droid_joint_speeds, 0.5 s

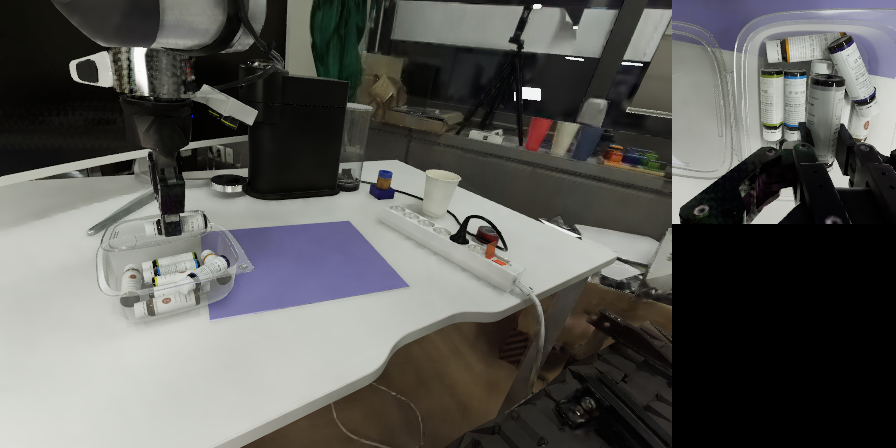R joints 7 28 16 -120 -12 147 -60, 532 231 107, 0 0 -100, -100 -3 0, 23. Camera 69 259 334, 76 -49 -44, -49 -86 12

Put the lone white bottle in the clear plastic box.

[0.08, 0.24, -0.09, 0.08, -0.07, 0.16, 0.05, 1.00]
